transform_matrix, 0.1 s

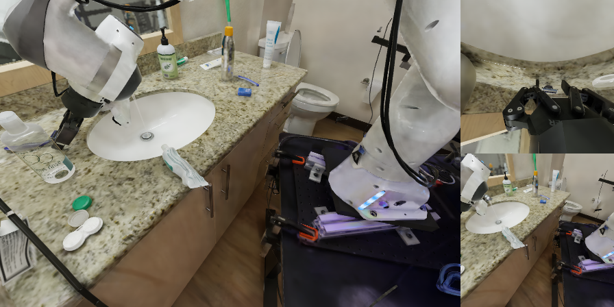R 795 50 12, 60 38 -70, -53 85 1, 57. Camera 301 339 355, 9 -70 -71, -98 -17 5
matrix: -0.599 -0.527 0.602 0.795 -0.365 0.850 0.380 0.050 -0.712 0.008 -0.702 0.012; gripper: 0.057

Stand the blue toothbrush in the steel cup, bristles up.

matrix: -0.596 -0.523 0.610 0.799 -0.361 0.852 0.378 0.048 -0.717 0.005 -0.697 0.015; gripper: 0.056
